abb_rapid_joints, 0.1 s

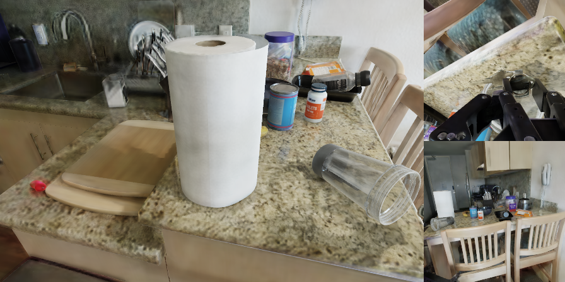R joints 4 -73 61 -168 27 125 27, 270 178 76, 51 -32 -80, 9 94 -32, 31. Camera 258 589 369, 69 -50 -53, -60 -80 -3
MoveAbsJ [4.0,-73.3,60.8,-168.3,26.9,124.9,26.5], vmax, fine, tool0;
g_MoveTo 30.7;

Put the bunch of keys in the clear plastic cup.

MoveAbsJ [3.2,-73.9,61.9,-168.7,27.3,126.8,27.4], vmax, fine, tool0;
g_MoveTo 0.2;
